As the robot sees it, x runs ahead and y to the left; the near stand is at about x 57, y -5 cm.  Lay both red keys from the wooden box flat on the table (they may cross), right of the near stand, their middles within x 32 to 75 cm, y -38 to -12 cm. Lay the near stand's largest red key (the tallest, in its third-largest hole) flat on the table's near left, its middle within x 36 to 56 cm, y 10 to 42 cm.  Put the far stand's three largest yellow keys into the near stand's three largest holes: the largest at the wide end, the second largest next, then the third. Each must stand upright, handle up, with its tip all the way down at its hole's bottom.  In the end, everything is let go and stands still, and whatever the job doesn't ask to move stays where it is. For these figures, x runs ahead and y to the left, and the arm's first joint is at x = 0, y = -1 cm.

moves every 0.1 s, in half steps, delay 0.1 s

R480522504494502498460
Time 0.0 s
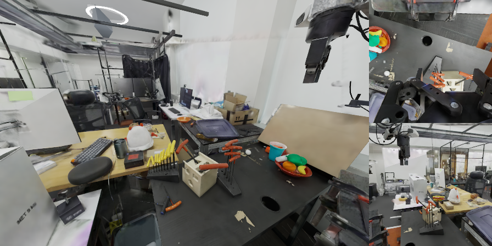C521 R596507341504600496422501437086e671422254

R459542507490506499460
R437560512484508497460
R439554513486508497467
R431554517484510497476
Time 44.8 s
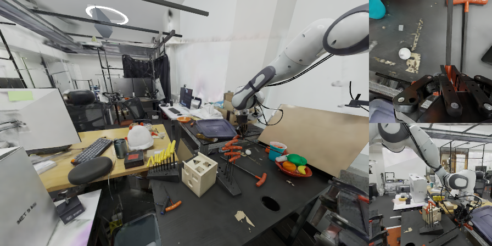C521 R603602430515598487422503437012e621472342

R491610514499496510490
R487594513499496510490
R489600513499496510490
R489604513499496510490
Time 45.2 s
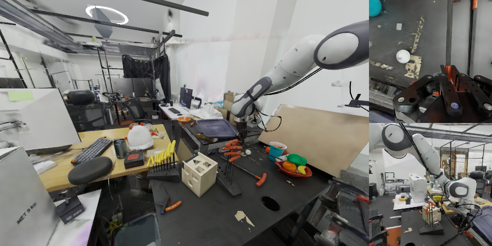C521 R605613431515598487422504437012e621481345

R489610513499496510490
R487594513501496511490
R485592512501496511490
R482584509500496513490
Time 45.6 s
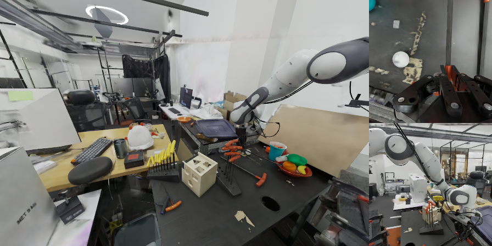C521 R607624432516598486423504437012e622490347

R480578508500496513490
R480572508500496513490
R481558506501498511490
R481552506501498511490
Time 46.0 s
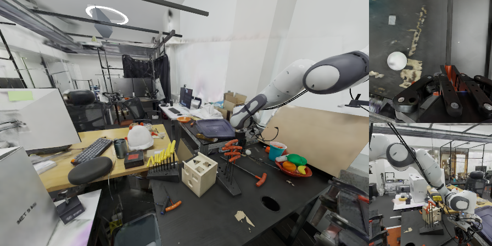C521 R607632432516598486423504437012e622497348

R479548506501498511490
R480546504500498513490
R480548502498498512490
R481548500498498512490
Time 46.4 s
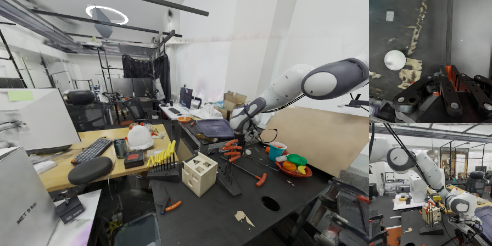C521 R607635433516598487423504436012e622501348

R484548499499498510490
R482544496499498510490
R482536496499498510490
R482530496499498510490
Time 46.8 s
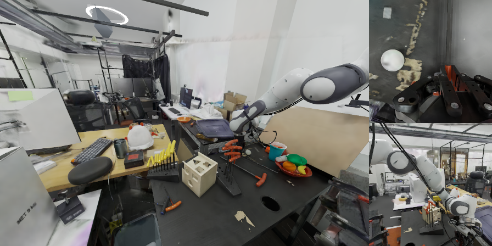C521 R607639433516598487423504436012e623504348

R482526496499500510490
R484524497499500510490
R484524497499500510490
R487524496499500510490
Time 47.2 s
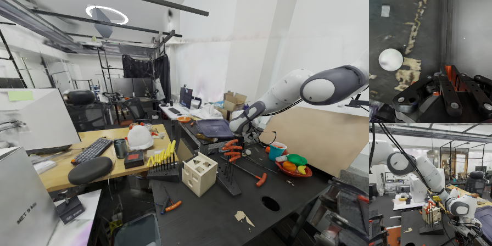C521 R606640433515598487423504436012e623506348

R490518499499498508490
R494510500500498506490
R495502503
R496498501
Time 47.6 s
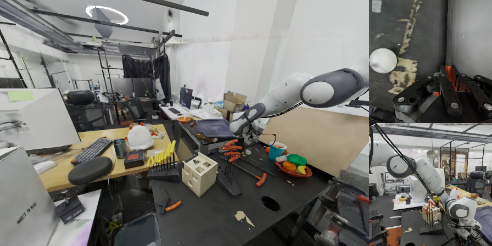C521 R605643433512598486423500436012e624508348

R497496501
hold
hold
R501498496
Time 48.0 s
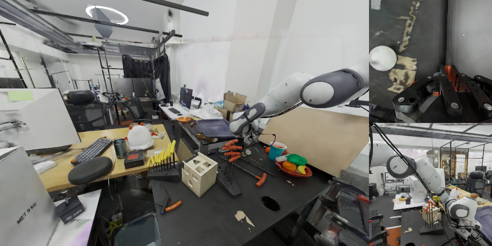C521 R605642433511599487423500436012e624508348

R501498496
R501498496
R501498496
R501498496
R501498496498500499523
R501498496498500499523
R501498496498500499522
R501498496498500499513
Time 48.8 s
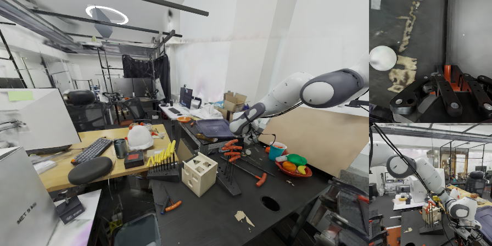C521 R605642433511599487423500436026e624508348

R501498496
R501498496
R501498496
hold
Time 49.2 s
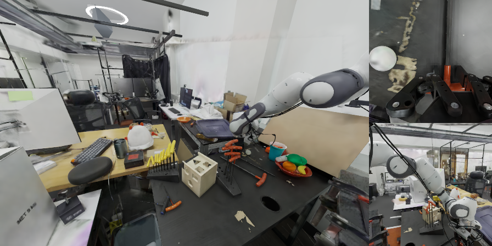C521 R605642433511598487423500436035e624508348

hold
hold
hold
hold
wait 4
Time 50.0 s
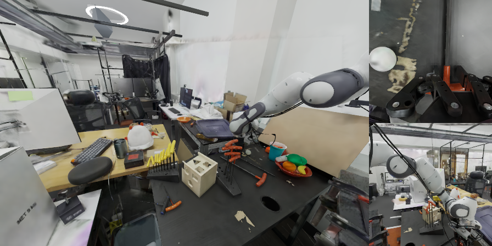C521 R605642433511598486423499436035e624507348

R500470500501502498500
R500440500
R498404493500512494500
R497378484499524489500
R496366475498536482500
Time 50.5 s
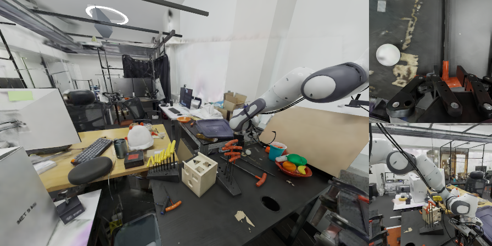C521 R604635434511598486422500437035e624502348

R494366466499544478500
R493372464499550477500
R494380462500552475500
R494386462500552475500
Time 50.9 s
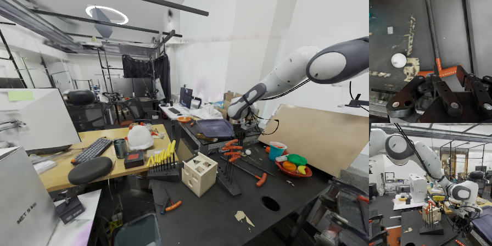C521 R602615432516597482412506453035e620488346

R495390465500554475500
R491396465500554475500
R486400466502554475500
R481410464502552475500
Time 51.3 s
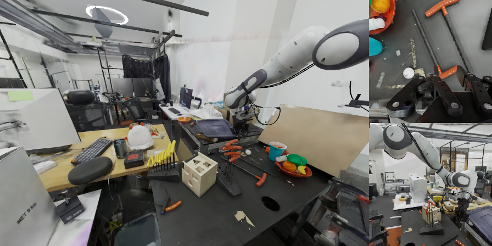C521 R599598427522594476404517476035e616478342

R477416463502552475500
R472424459502552475500
R467428461505552474500
R461436459505552474500
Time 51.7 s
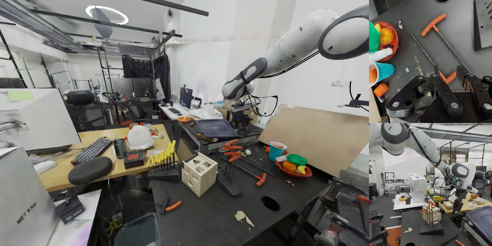C521 R595584420526591468404527500035e613472338

R455442457505552474500
R452450456505552474500
R448456453505554474500
R445464450505552474500
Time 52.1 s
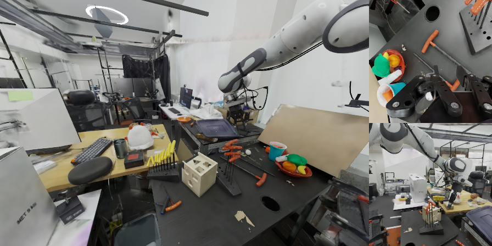C521 R588575412527588461410538522035e611469335

R440470446505552474500
R458482467505538480500
R458488467505536480500
R460492468505536480500
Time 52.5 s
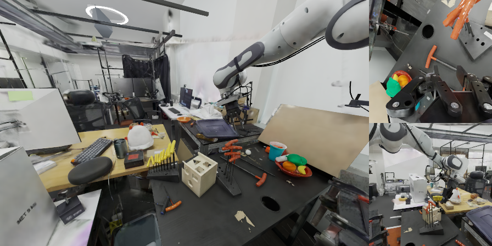C521 R580570403527585455421546540035e608468332

R460494468505536480500
R462498470506530483500
R466500476505526485500
R472500482504522487500
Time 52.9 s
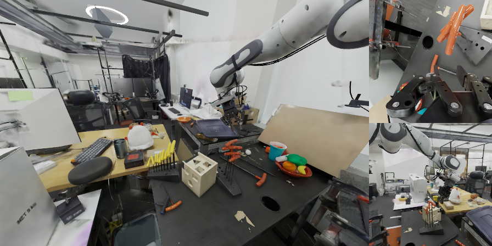C521 R574569397526583451431551551035e606468331

R479502487504520489500
R484502492506518489500
R485504493505516491500
R485504493505514491500
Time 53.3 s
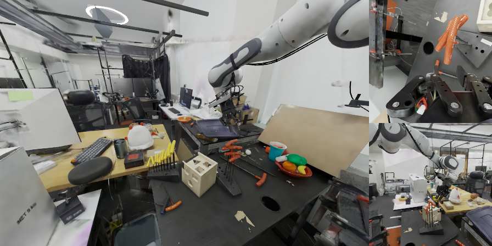C521 R570569393525582449437554556035e605468330

R486504491503514491500
R488504492503514491500
R492504497505510491500
R495504503504508493500
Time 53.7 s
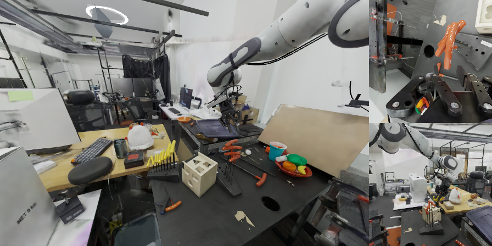C521 R568569391524582448440555558035e604468329

R499506504504506493500
R500506506504506495500
R500506506504506495500
R500506506504506495500
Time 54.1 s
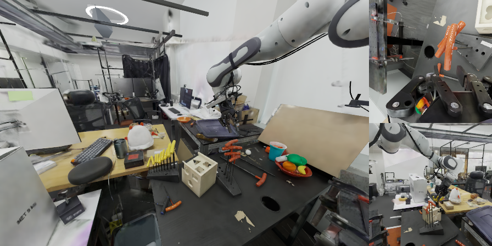C521 R568569391524582448441555559035e604468329

R500506506504504495500
R498506506
R499506504
R499506504
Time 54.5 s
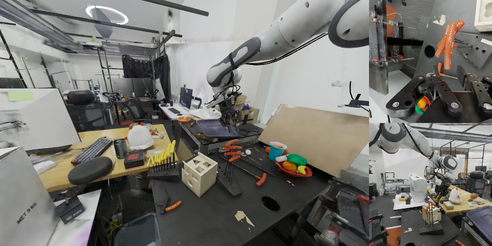C521 R568568391525582448443556561035e604468329

R499506504
R498506506
R498504506
R498502506
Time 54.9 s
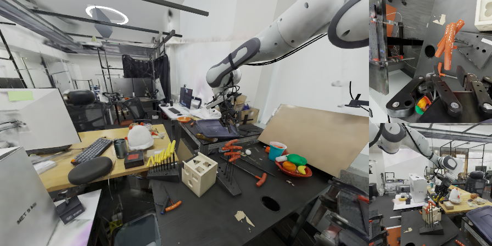C521 R568569391525582448444556561035e603468329

R499500504
hold
hold
hold
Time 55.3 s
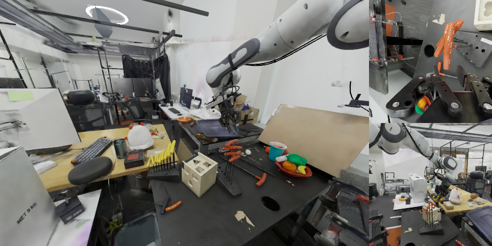C521 R568569391525582448444556561035e603469329

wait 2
R496520488
R493536477
R493542470
R495544465
R498538463
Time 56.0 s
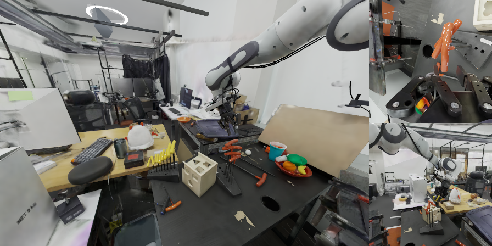C521 R567573390526582449443555561035e602470328

R499532466
R500524470
R501518473
R501514473
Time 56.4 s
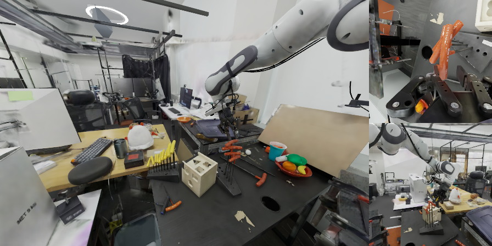C521 R567578388526582449444556561035e601470327

R501514473
R501514473
R501512473
R500506475
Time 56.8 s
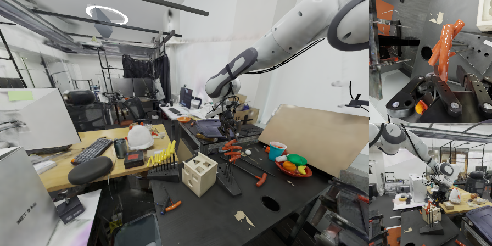C521 R568581386527582449444556561035e601470327

R499502477
R498498480
R498494480
R496494482
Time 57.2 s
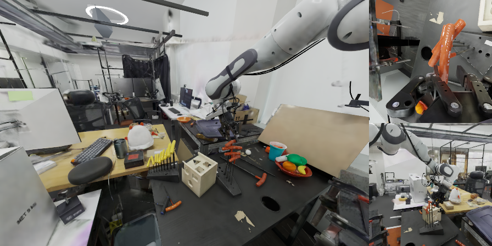C521 R568582386527582449444556561035e600470326

R496494482
R498492482
R500492487
R501492492
R501494496
